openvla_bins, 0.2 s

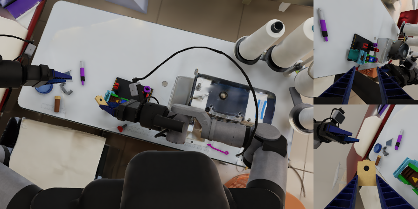R -187 0 977, -91 -27 31, 38 -23 90, 39. L -323 -92 964, 74 -4 67, 65 -19 -73, 48. Camera 1159, 0 -18 -98

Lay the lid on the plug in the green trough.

130 127 135 145 145 113 0 128 128 128 128 128 128 122
